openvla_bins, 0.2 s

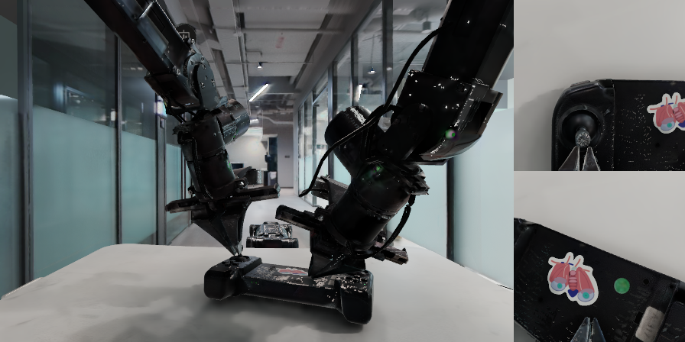R 76 133 433, -34 73 59, 93 36 10, 0. L -31 111 477, 26 92 28, 93 -16 -34, 5. Camera 182, 0 -100 -2

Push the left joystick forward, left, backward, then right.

128 128 128 128 128 129 0 137 127 130 128 128 128 10
